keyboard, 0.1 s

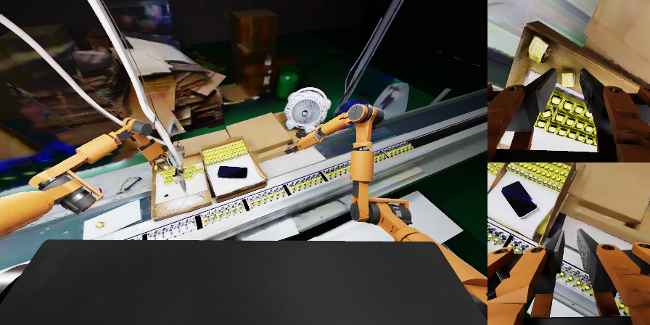R 219 582 529, -38 87 32, 65 0 76, 18. L -450 762 567, 4 100 9, 68 -9 73, 34. Base. Camera 921, 0 79 61, 100 -1 0

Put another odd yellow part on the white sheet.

L> f3 z2
